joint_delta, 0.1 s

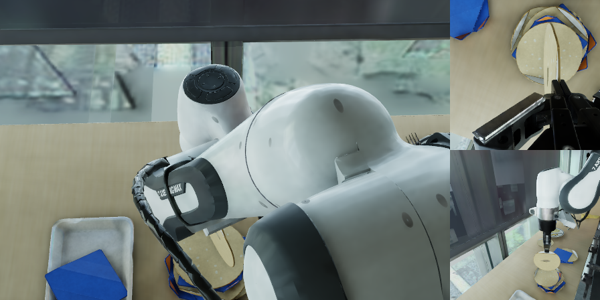R joints 17 26 4 -125 -5 152 -3, 525 204 178, 0 0 -100, -46 89 0, 3. Camera -10 190 1211, 53 0 -85, -1 -100 0

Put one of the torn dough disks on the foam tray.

R508506501511499494509499
